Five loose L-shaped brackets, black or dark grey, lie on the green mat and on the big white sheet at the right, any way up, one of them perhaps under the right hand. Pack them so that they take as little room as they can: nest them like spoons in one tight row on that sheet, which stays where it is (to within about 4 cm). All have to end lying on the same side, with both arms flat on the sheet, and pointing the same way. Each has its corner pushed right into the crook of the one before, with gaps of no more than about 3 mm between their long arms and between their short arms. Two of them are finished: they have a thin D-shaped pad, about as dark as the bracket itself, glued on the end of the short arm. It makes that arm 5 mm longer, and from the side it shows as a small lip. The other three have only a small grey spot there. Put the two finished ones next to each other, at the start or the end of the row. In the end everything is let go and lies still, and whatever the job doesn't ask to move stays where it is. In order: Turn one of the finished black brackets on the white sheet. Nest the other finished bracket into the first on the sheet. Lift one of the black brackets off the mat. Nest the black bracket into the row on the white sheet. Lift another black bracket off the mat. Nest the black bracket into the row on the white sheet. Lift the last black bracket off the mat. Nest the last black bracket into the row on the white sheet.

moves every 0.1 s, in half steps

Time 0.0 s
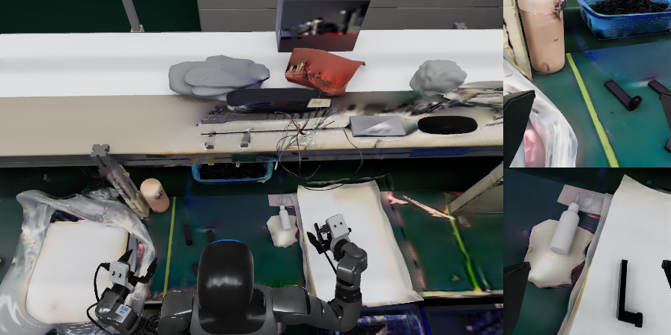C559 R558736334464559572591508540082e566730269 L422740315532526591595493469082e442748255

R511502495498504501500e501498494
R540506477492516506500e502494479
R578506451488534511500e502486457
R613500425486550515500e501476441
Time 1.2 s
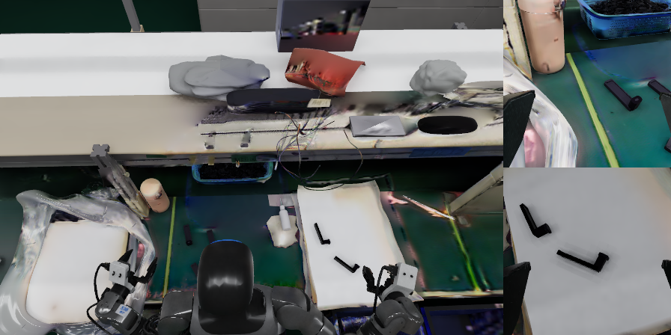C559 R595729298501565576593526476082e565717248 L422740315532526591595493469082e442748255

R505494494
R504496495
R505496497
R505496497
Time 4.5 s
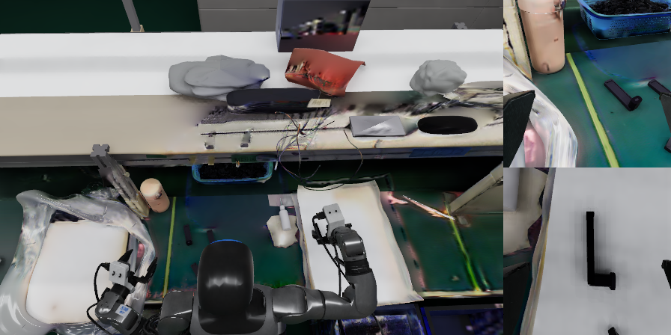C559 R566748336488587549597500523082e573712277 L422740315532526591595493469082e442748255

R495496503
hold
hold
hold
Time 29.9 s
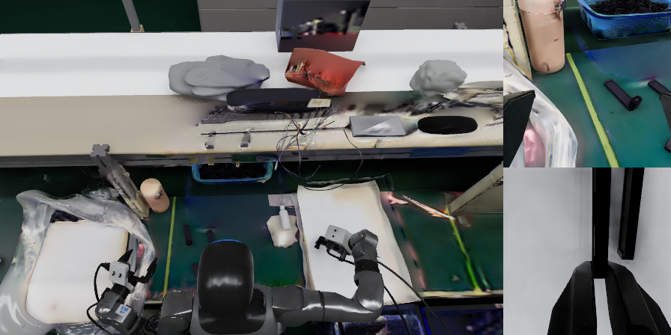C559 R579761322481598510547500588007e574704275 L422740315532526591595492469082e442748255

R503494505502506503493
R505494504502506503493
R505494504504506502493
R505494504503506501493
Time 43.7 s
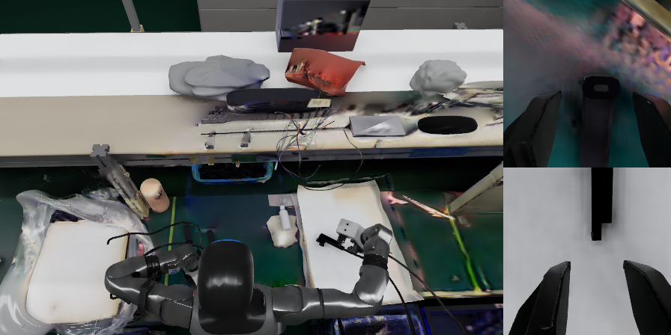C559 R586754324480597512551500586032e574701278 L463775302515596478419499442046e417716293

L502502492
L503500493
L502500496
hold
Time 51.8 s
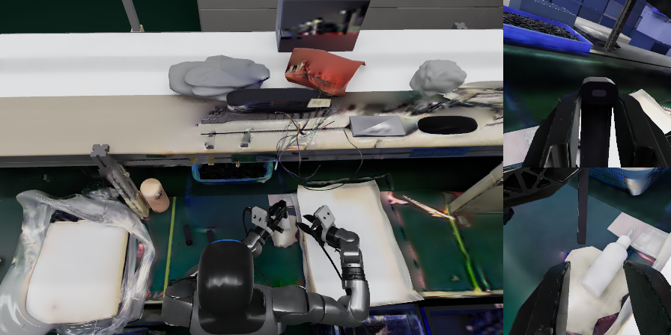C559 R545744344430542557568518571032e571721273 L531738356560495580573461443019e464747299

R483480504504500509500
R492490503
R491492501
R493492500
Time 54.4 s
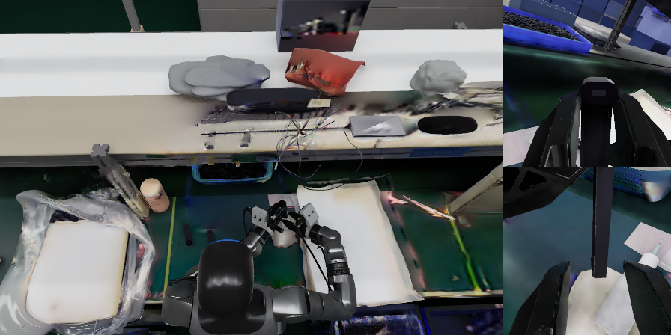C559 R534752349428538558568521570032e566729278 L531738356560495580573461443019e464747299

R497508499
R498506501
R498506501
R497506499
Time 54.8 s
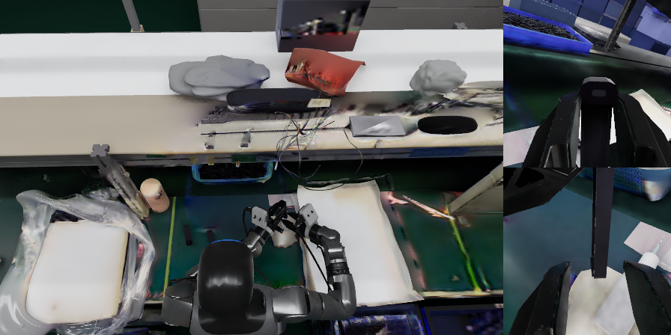C559 R534753349428538558568521571032e566729278 L531738356560495580573461443019e464747299

R499504498
hold
hold
R500500500498500501467
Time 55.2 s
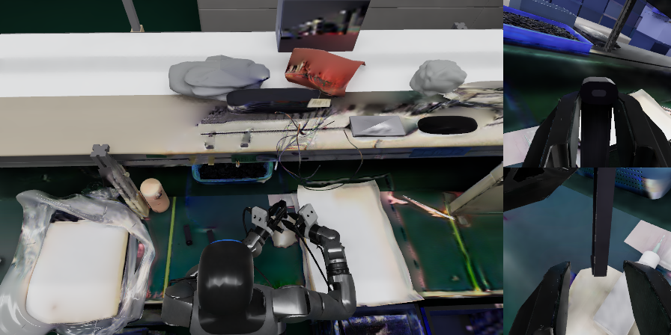C559 R534753349428539558568521571025e566729278 L531738356560495580573461443019e464747299

R500500500498500501467
R500500500498500501482
R500500500500500500493
R500500500500500500493
R500500500500500500494
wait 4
L500500500500500500531
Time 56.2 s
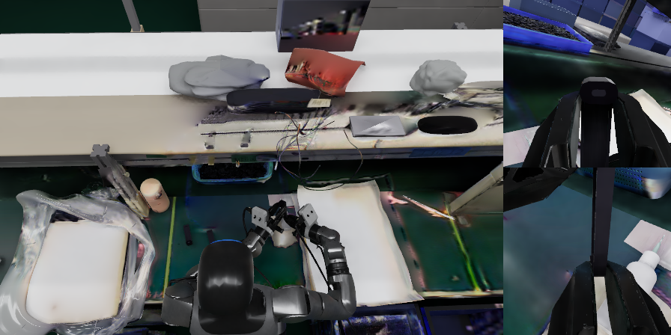C559 R534753349428539558568521571007e566729278 L531738356560495580573461444022e464747299

L500500500500500500531
L500500500500500500525
L500500500500500500506
hold
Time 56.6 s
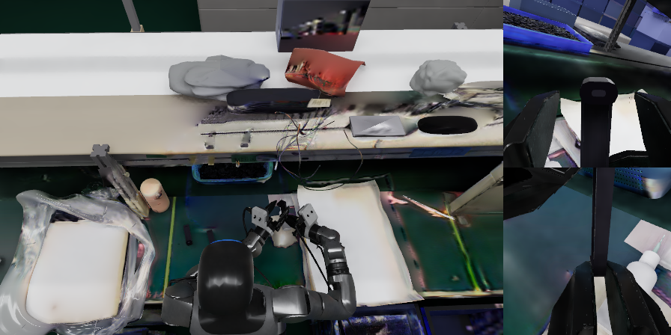C559 R534753349428539558568521571007e566729279 L531738356560495580573461444049e464747299

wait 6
R523500516
R549498532498500497493
R570500513495500489493
R577504481490498482493
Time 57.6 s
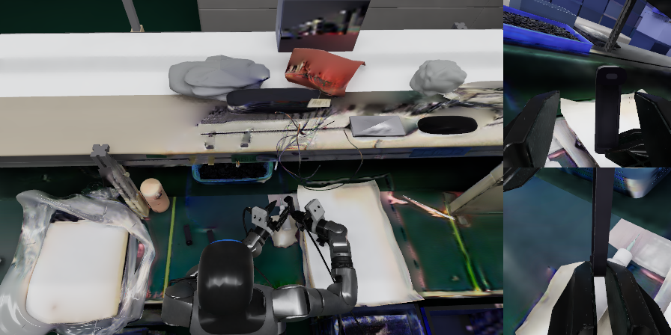C559 R542753352429542556568520571007e567727282 L531738356560495580573461444049e464747299

R558502472494498485493
R556496469494498480493
R559496459490498475493
R555496460490496475493
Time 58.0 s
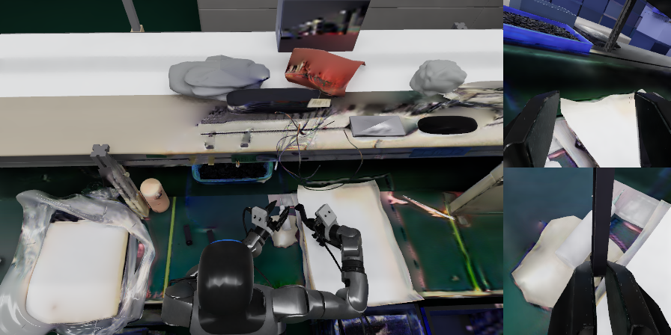C559 R552754345434555551569516571007e571720278 L531738356560495580573461444049e464747299

R550492460491494472493
R555496457489492466493
R559496455486492461493
R554494458486490461493
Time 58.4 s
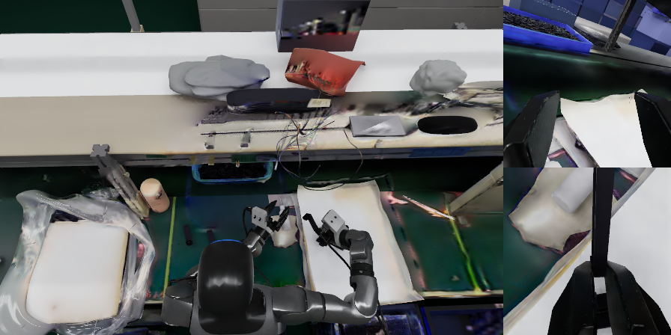C559 R562754336445572542568509573007e573712274 L531738356560495580573461444049e464747299

R552496462483490461493
R549496466483490461493
R548502467481490462493
R547506465480490460493
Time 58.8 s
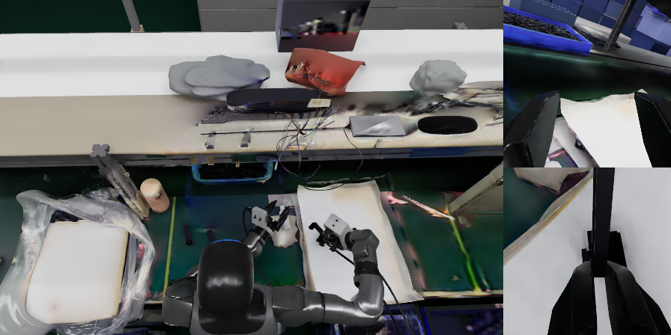C559 R569754329461587529563502577007e574705273 L531738356560495580573461444049e464747299

R544510469480490460493
R543514468478490461493
R531510481486494476493
R529516478484494477493
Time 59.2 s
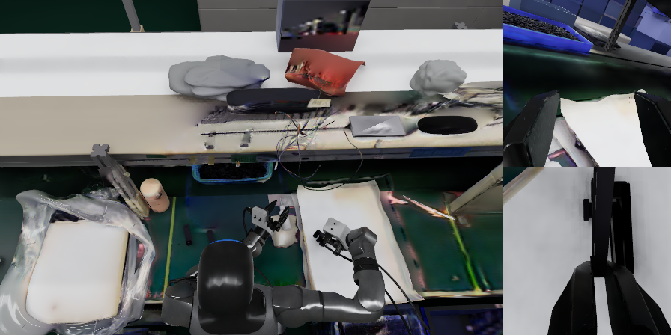C559 R575756325477596517558500581007e574700275 L531738356560495580573461444049e464747299

R530518480484494477493
R531516478485494474493
R523512484490498482493
R520510486491498487493
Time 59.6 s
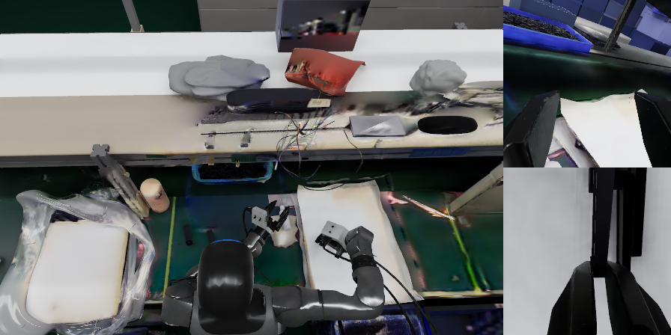C559 R578758322487599509555499584007e574699276 L531738356560495580573461444049e464747299

R519510489491498487493
R521510488490498485493
R521510485489498484493
R523510484490498485493
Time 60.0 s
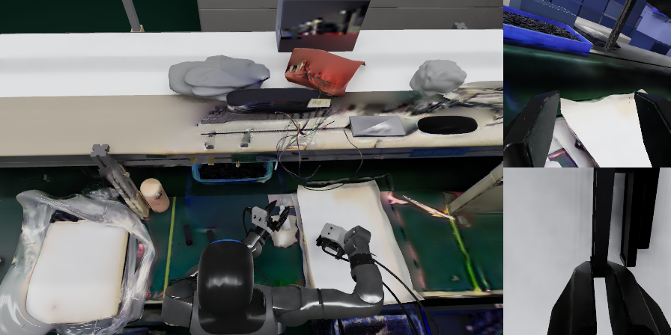C559 R579760321493600504552500585007e573698277 L531738356560495580573461444049e464747299

R523510487490498485493
R518506490494500487493
R514502493497500492493
R512502492
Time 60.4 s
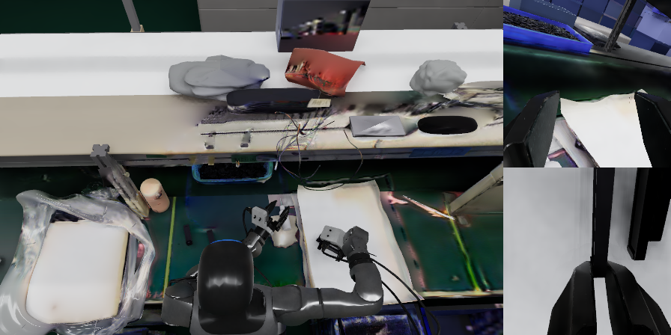C559 R580761319497600500551501586007e573698278 L531738356560495580573461444049e464747299

R510498500
R508496504
R509496503
R508496502
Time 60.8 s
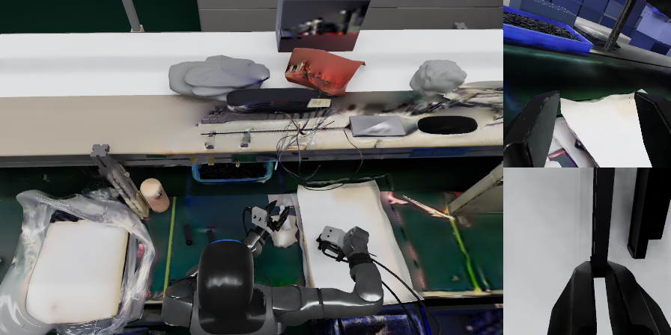C559 R581761319498600501551501586007e573698278 L531738356560495580573461444049e464747299

R507498503
hold
hold
R500504493
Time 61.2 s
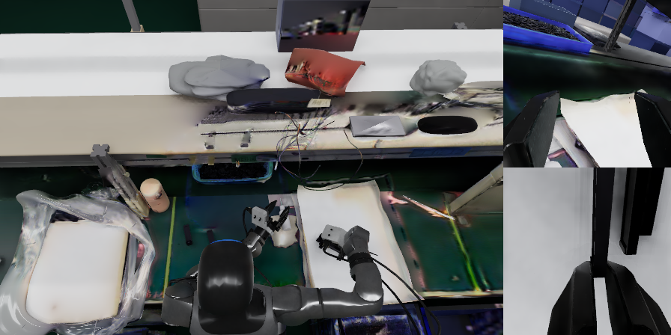C559 R582761320499600501551499586007e573698278 L531738356560495580573461444049e464747299

R499502496
hold
R498498504
hold
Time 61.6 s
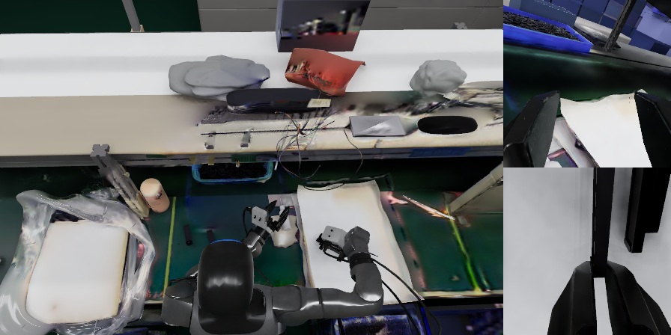C559 R582761319499600501551500586007e573698278 L531738356560495580573461444049e464747299

hold
R514502500
R529504497
R537510497
R534516496496498498493
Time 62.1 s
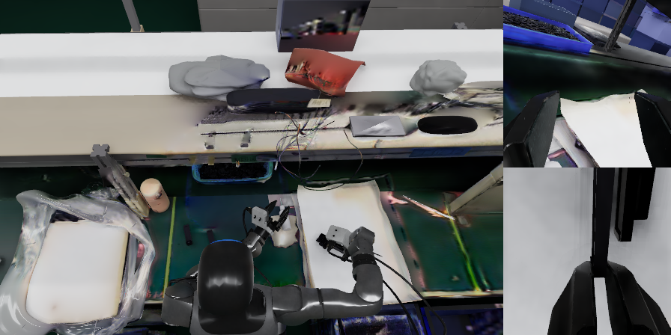C559 R585762320498600503551499586007e573700278 L531738356560495580573461444049e464747299

R523520501
R514524500
R509518496
R506512498
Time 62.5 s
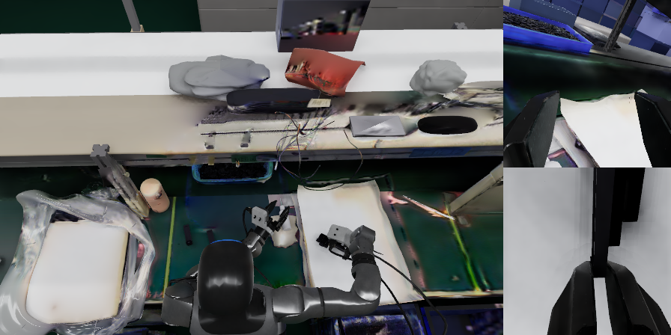C559 R587764322498600502551499586007e574704280 L531738356560495580573461444049e464747299

R503510501
R501508502
R503508501
R501508504
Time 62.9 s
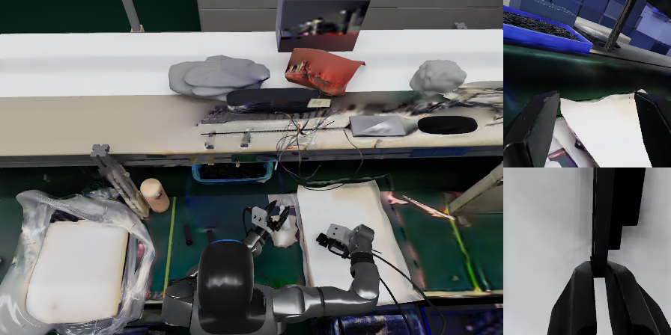C559 R587765323498600502550500586007e573706281 L531738356560495580573461444049e464747299

R500508507
R501510502
R503508498
R502506496
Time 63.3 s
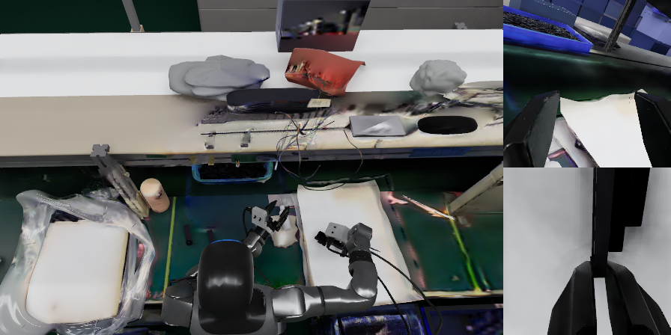C559 R586766324498600501550500586007e573707282 L531738356560495580573461444049e464747299

R502502496
R502502496
R502502496
R502502496
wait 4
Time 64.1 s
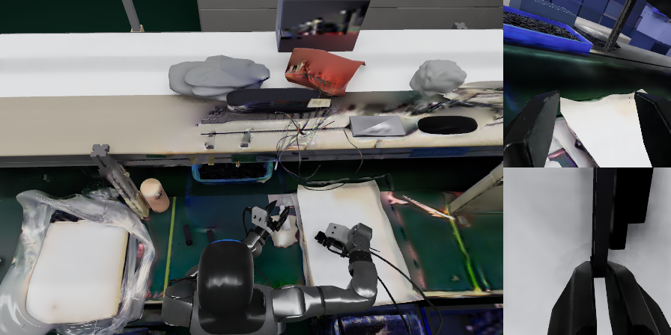C559 R587767324499600501551500586007e573707282 L531738356560495580573461444049e464747299

R502500499500500500526
R502498499500500500526
R502490499500500500519
R503482501
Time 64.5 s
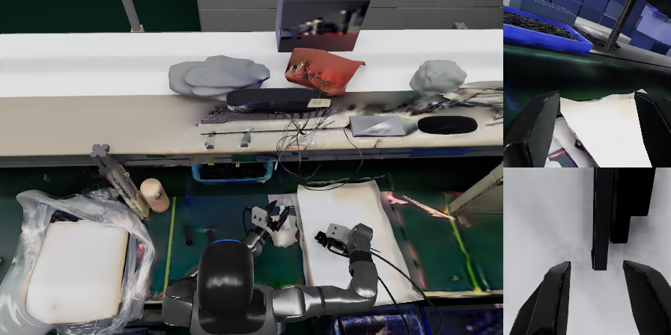C559 R587766323500600500551500586032e573706282 L531738356560495580573461444049e464747299

R503462501
R499446503
R495432503
R492424506505500507500
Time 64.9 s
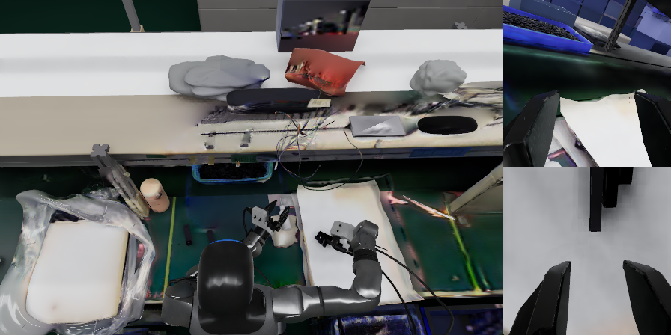C559 R589757322502600498551500586032e573701281 L531738356560495580573461444049e464747299

R490448507505500507500
R488474511506500505500
R488494511506500505500
R495496506
